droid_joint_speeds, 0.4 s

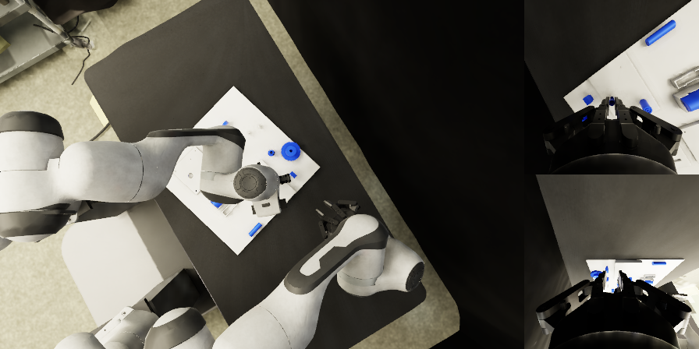R joints -5 45 -3 -79 36 104 7, 676 -209 129, -17 57 -81, -96 -27 1, 25. L joints -20 34 -9 -110 13 154 27, 591 -63 61, 17 -7 -98, -93 33 -18, 12. Camera 546 -74 1176, 3 4 -100, 85 -52 0

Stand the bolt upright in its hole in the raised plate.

[0.00, 0.00, 0.00, 0.00, 0.00, 0.00, 0.00, 0.70, -0.03, 0.01, 0.05, -0.02, 0.06, 0.05, -0.04, 1.00]
